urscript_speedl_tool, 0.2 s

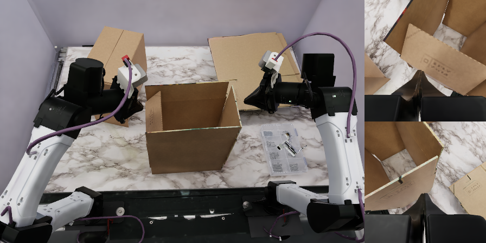R 216 613 438, -80 44 39, 45 2 89, 0. L -97 618 410, 70 51 50, 58 -1 -81, 0. Camera 933, 3 86 51, 100 -4 0

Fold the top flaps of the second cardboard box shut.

speedl(in_tool([0.000, 0.001, -0.002, 0.00, 0.00, 0.00]), a=5) # right
rq_move(255) # right
speedl(in_tool([-0.001, -0.002, 0.000, 0.00, 0.00, 0.00]), a=5) # left
rq_move(255) # left
